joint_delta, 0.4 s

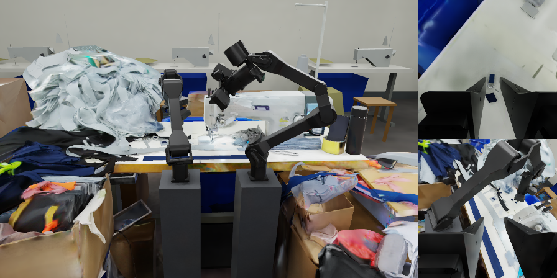R joints 71 35 59 -63 15 -11, 103 18 265, 49 62 -61, 87 -39 30, 34. L joints 9 137 118 -58 20 59, 519 158 38, 26 -32 -91, -79 -61 -1, 22. Camera -944 91 525, 93 -5 -37, -5 -100 1

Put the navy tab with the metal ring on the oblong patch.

R497510504496499501499 L498509510495502508501
